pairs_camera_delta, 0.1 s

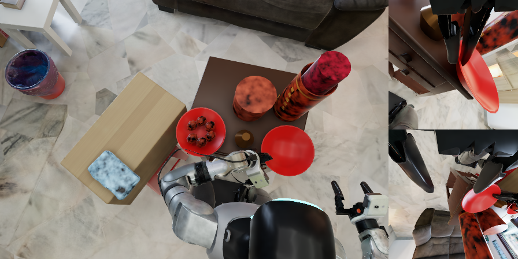R 443 160 707, 0 -75 66, -100 0 0, 78. L 236 92 825, 68 -2 73, 67 -39 -63, 7. Camera 1609, -1 -26 -96

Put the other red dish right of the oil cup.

R: position x=+0 y=+0 z=+0 rotation rx=-0.1 ry=+0.0 rz=-0.1 grip=+1 | L: position x=-1 y=+2 z=+6 rotation rx=-0.2 ry=-0.3 rz=-0.1 grip=-7
